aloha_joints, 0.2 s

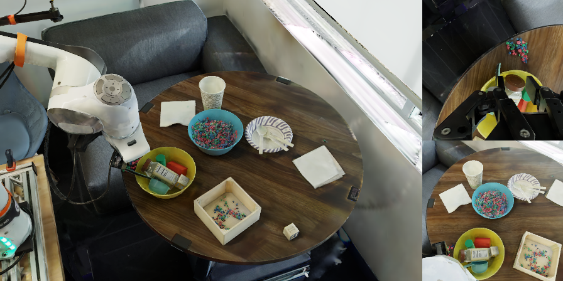R joints -6 -25 -10 -147 14 119 11, 385 -46 160, 0 29 -96, 56 80 24, 36. Camera 360 -745 1010, 23 60 -76, 93 -36 0
[-0.102, -0.432, -0.171, -2.564, 0.243, 2.071, 0.195, 0.41]

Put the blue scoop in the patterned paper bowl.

[-0.116, -0.423, -0.190, -2.567, 0.260, 2.080, 0.204, 0.41]
